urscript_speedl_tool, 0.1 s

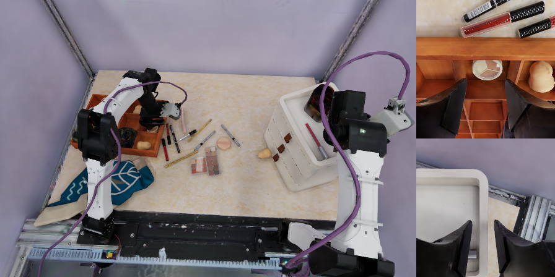R 415 585 305, 79 58 22, 28 -1 -96, 32. L -230 832 553, 17 99 -3, -10 -1 -99, 54. Camera 894, 1 87 50, 100 -1 0

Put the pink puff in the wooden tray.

speedl(in_tool([0.000, 0.000, 0.000, 0.00, 0.00, 0.00]), a=5) # right
rq_move(164) # right
speedl(in_tool([0.215, -0.003, -0.044, 0.51, 0.11, -0.70]), a=5) # left
rq_move(98) # left
